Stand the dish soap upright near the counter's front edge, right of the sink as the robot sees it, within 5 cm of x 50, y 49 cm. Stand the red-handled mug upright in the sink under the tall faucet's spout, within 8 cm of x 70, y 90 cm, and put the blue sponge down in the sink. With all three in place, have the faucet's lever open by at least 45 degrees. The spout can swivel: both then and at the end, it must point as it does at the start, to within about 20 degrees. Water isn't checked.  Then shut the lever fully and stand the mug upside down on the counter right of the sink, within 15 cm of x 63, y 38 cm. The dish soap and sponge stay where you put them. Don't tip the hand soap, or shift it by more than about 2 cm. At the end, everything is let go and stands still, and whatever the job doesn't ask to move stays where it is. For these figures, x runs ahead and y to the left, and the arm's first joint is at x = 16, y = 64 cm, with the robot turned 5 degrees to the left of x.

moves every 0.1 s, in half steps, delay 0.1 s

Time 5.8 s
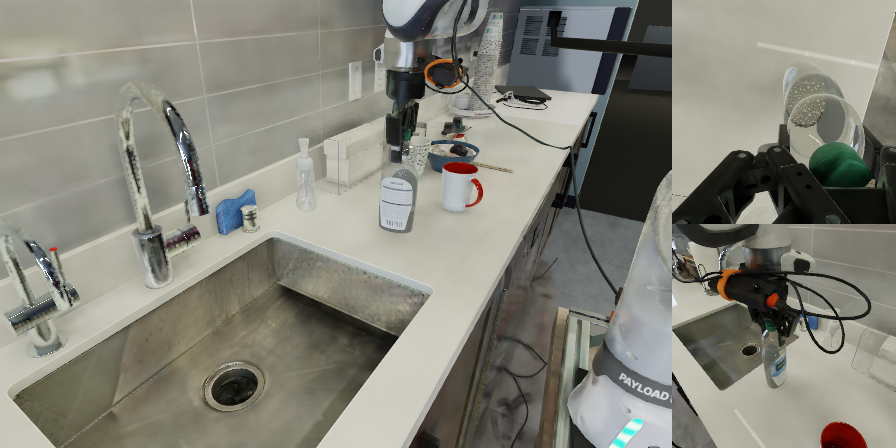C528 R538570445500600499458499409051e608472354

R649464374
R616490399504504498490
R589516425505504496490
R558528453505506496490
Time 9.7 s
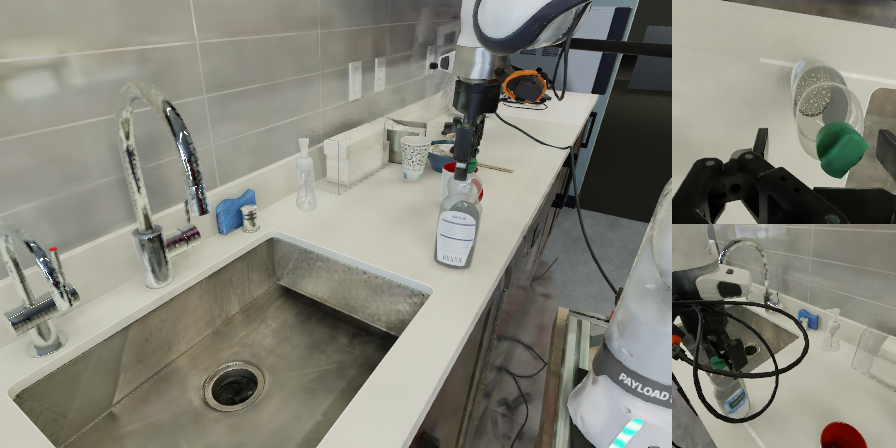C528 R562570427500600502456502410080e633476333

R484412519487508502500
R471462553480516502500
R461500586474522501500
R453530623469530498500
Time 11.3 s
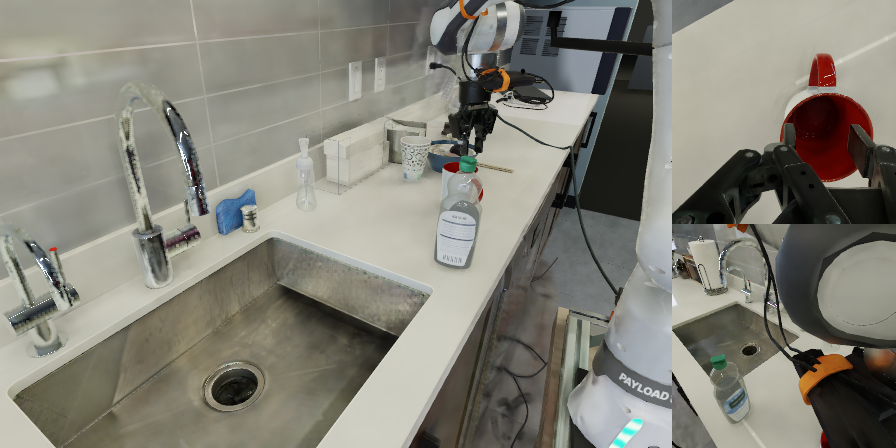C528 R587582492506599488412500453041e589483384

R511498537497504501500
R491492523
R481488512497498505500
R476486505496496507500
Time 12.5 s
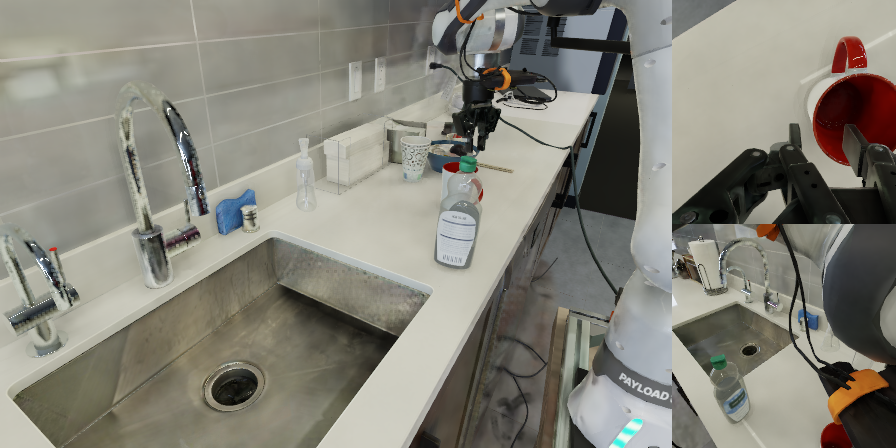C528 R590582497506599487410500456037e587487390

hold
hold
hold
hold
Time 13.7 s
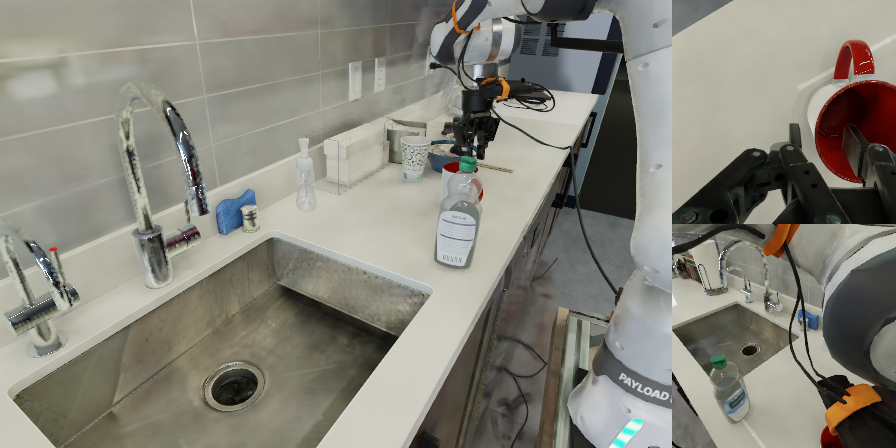C528 R590588496506599485410499455037e586488391

R497548501506498501500
R496524502506498501500
R496512502508498502464
R496508502507498504464
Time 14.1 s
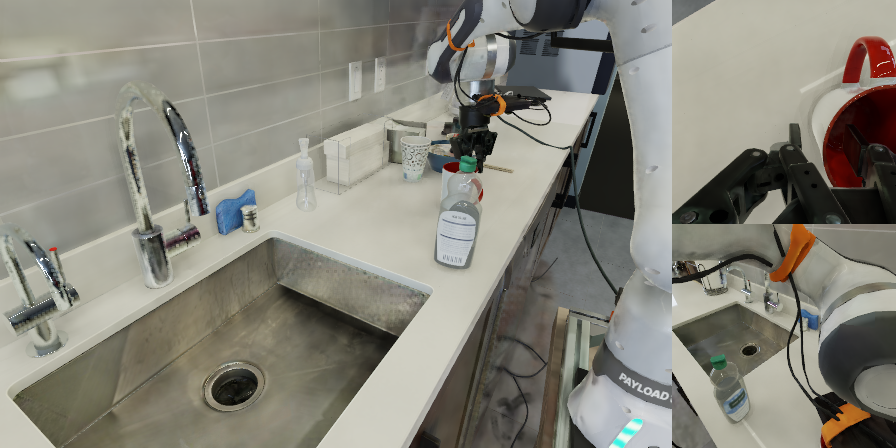C528 R590597496507598484411499455036e584491394

R495508501505498503466
R496508500505498503476
R497508498505500503485
R498504496503500502494
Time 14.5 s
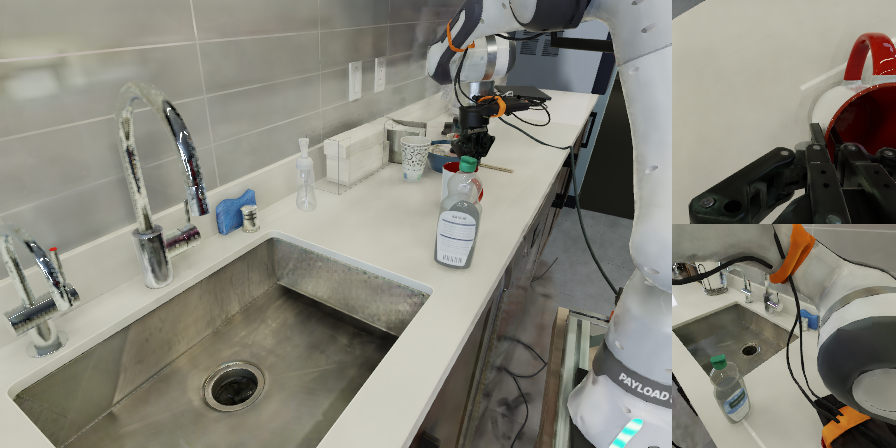C528 R590598497507599485411500454007e584491394

R496504495503500502494
R496504495502500501494
R496504495
R496504495
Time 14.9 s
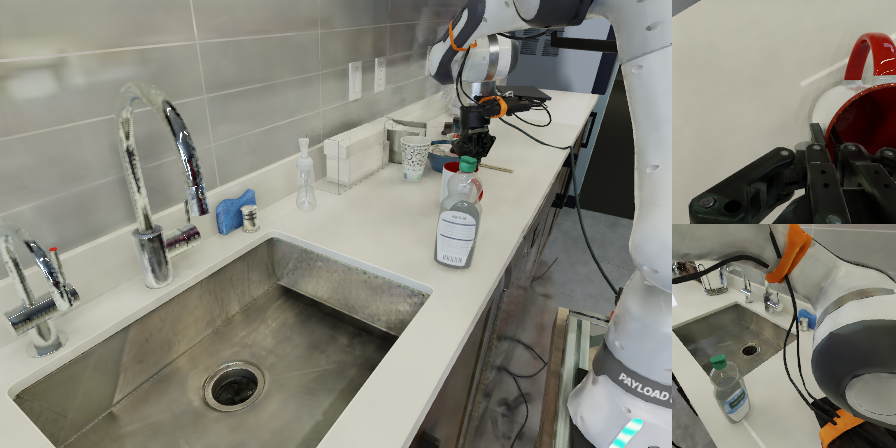C528 R590598497506599487411499454007e585490393

R498504496
R500504496
R500504496
R500504496
R500490496
R500474496
R491448488
R484422479498504499494
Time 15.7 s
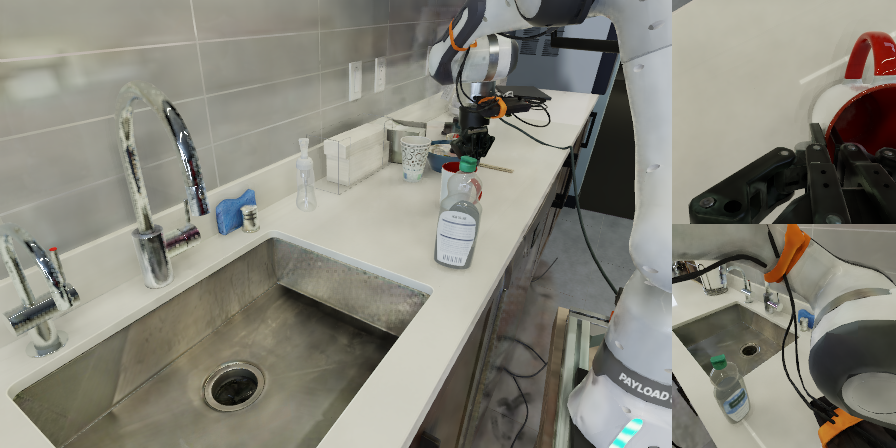C528 R589598497506599487411499454007e585489392

R457418451499510497494
R434422424499516497494
R403438389498522499494
R382454365498526499494
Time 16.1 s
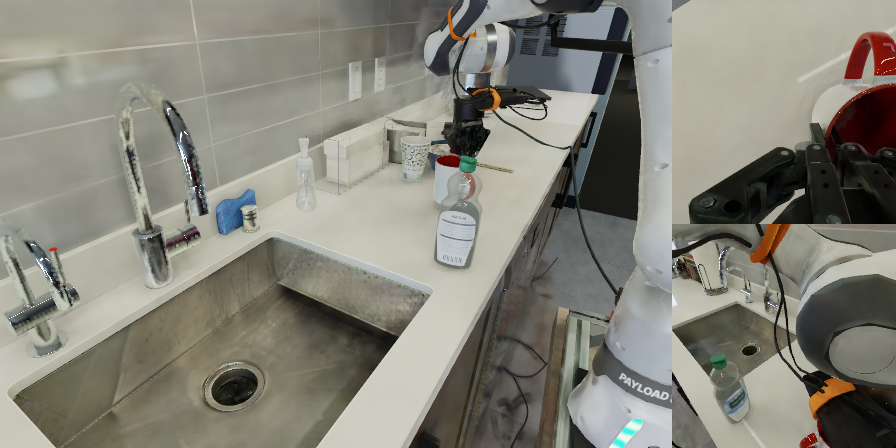C528 R582592492505599488410500457007e586486387

R375464354498528499494
R373468353501530498494
R374470359503530499494
R379470363504532500494
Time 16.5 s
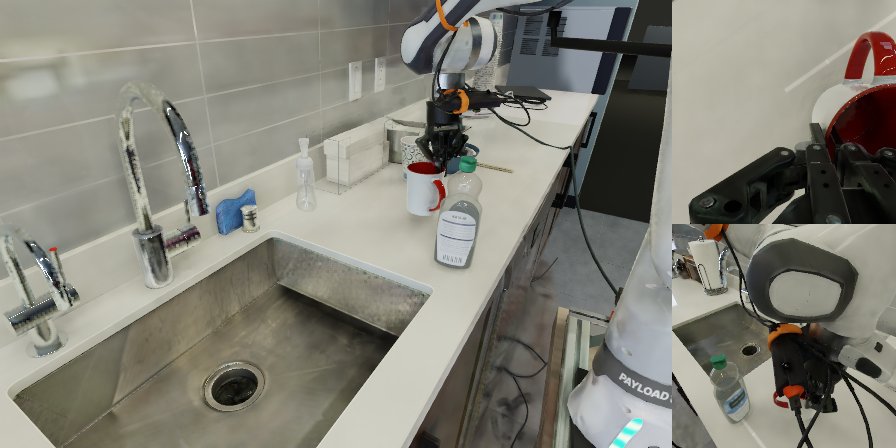C528 R561590471505599485405500468007e589479375

R381470367504532500494
R382472370505532499494
R382472373505532499494
R381474374505532499494
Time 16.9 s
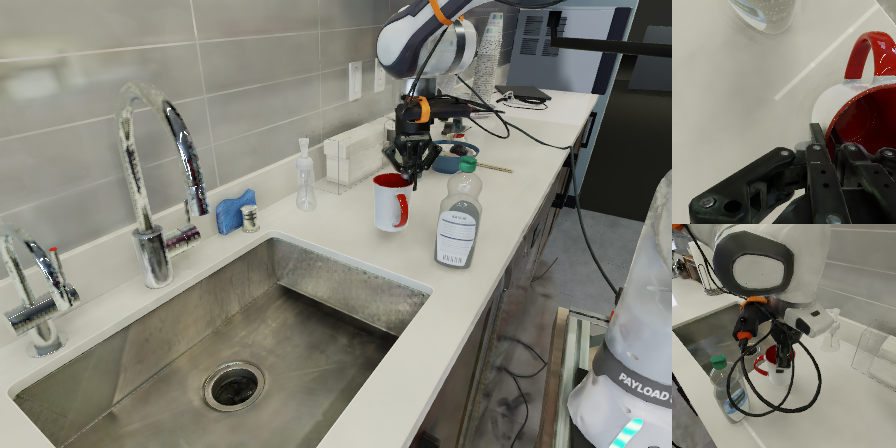C528 R540589449503599484402500481007e593475365

R384480374504534500494
R390486372504534500494
R395496366504536500494
R400504362503538502494
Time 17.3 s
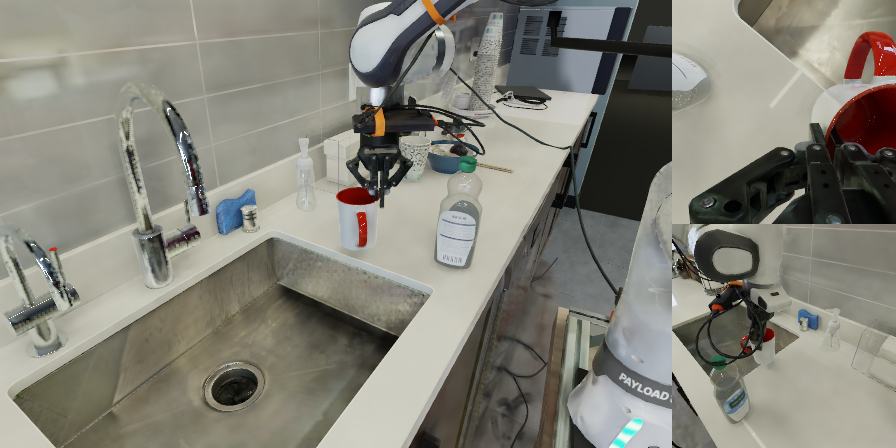C528 R523589431502599486400501492007e595473360

R407514355504540505494
R413522351504542505494
R423530348501544505494
R428534346501544505494
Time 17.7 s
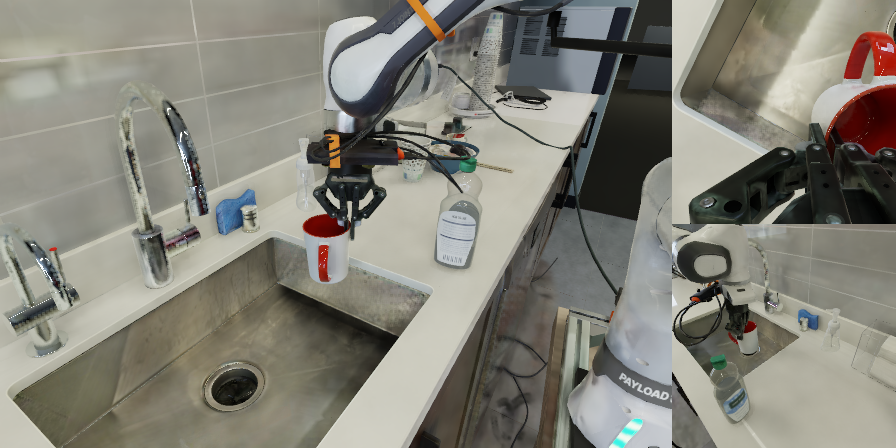C528 R507595404500599489401501510007e595472355

R430536347501544505494
R430538347501544505494
R425540351501542505494
R419546357501542503494
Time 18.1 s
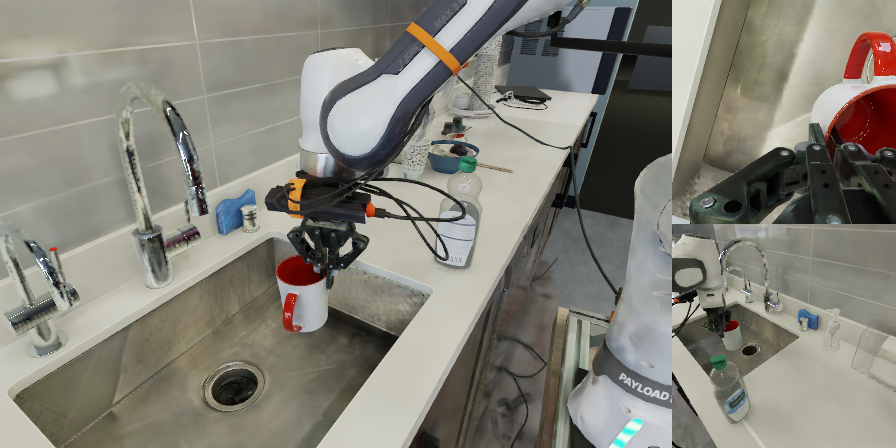C528 R498603378496600491404499528007e593472351

R408556372499540502494
R400566383496538502494
R386576405493534500494
R372584422490532501494
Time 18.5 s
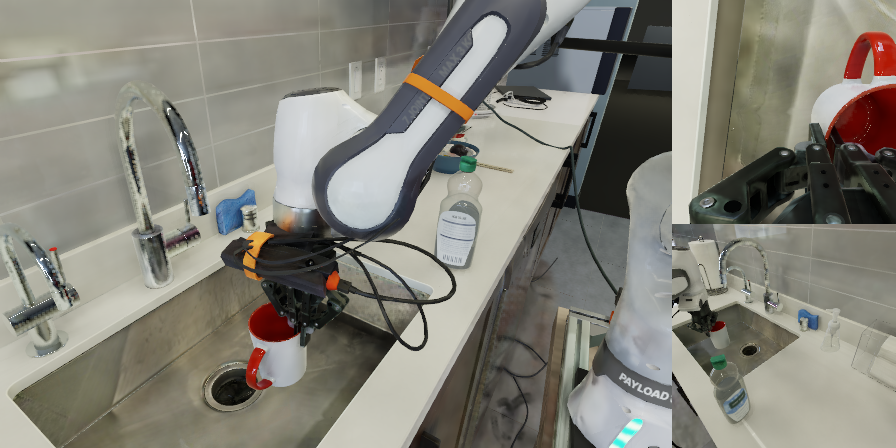C528 R489612356493599492410497543007e584474349

R369588446491528499494
R373590463491524499494
R396588480494518499494
R415582494496514500494
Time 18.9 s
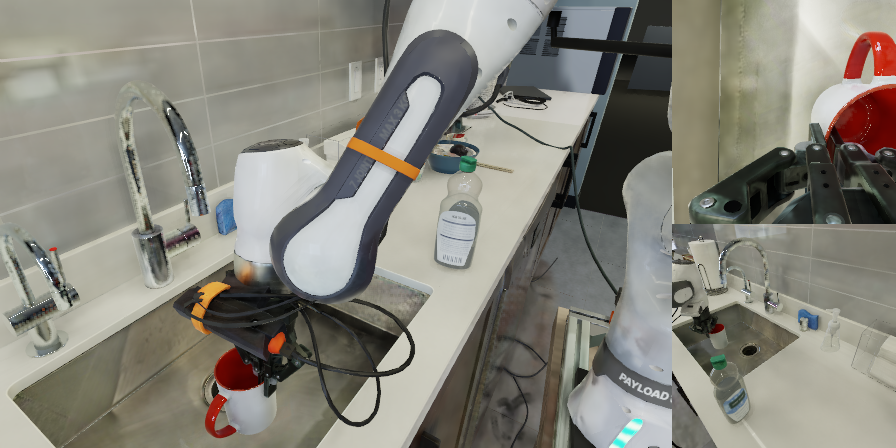C528 R477625346493599490414499551007e568481349

R434568505497510501494
R447556508497508501494
R454540508497508501494
R458528508497506501494
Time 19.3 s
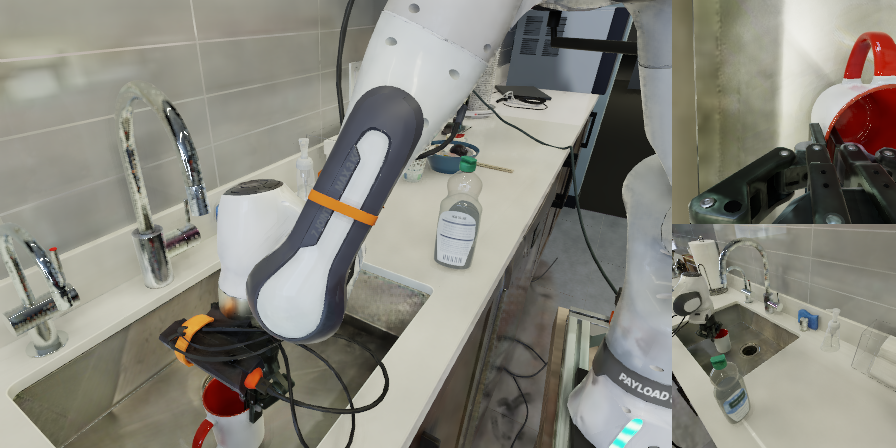C528 R472636345493599489416500554007e557488349

R463522508
R465518507
R467516508
R467514508
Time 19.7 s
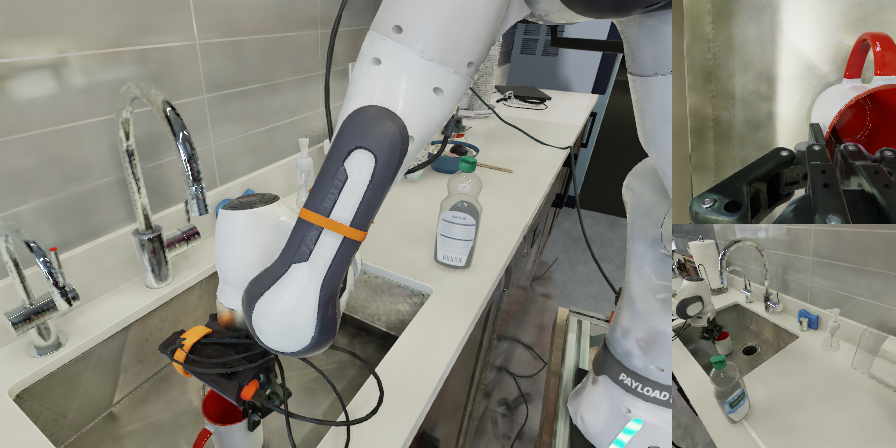C528 R471640345493599489416501554007e554491350

R466508510
R466504510
R468500511
R471500511
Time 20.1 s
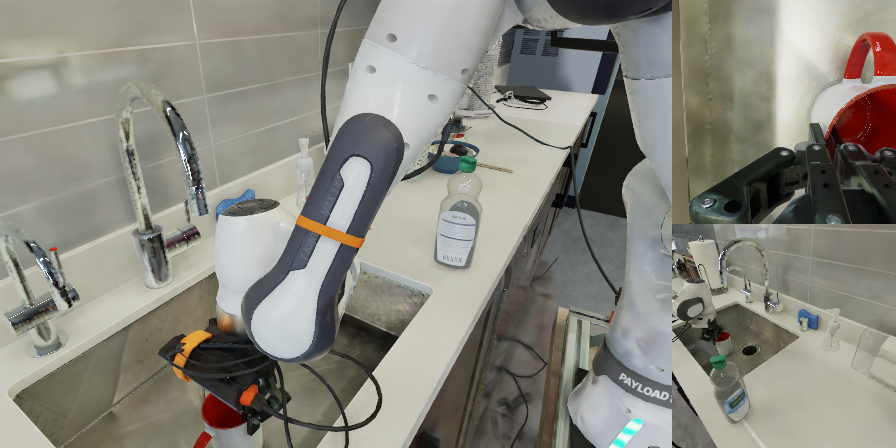C528 R471641345493599489416500555007e553492350

R471498511
R471498511
R473500510
R483500509
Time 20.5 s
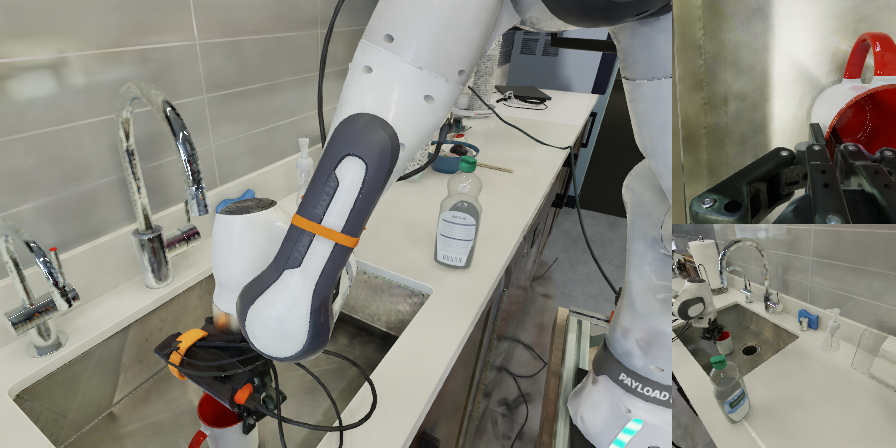C528 R468641345492599488417500555007e552492350

R493502508
R502500504
R506498501
R508498498
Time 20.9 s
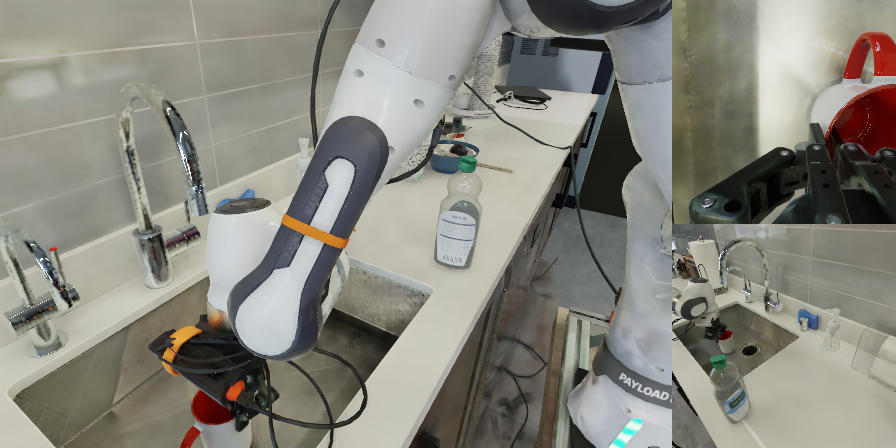C528 R466642346491599488417499556007e551494350

R506498497
R506498497
R506498497
R505498499
